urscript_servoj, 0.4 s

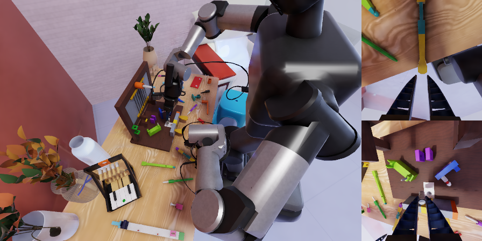R joints -82 -41 94 -86 -84 39 -19, 405 -11 89, 15 33 -93, -8 -93 -35, 15. L joints -41 63 -73 -132 -127 -83 -144, 159 207 64, -11 6 -99, -43 -90 -1, 24. Camera 220 458 796, 13 -55 -83, -97 -22 -1
servoj([-1.4312, -0.7121, 1.6472, -1.4950, -1.4730, 0.6885, -0.3350]) # right
rq_move(217) # right
servoj([-0.7081, 1.1018, -1.2759, -2.2989, -2.2201, -1.4521, -2.5144]) # left
rq_move(196) # left

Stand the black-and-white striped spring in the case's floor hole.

servoj([-1.4871, -0.5952, 1.6571, -1.3703, -1.5505, 0.8462, -0.3818]) # right
rq_move(255) # right
rq_move(194) # left
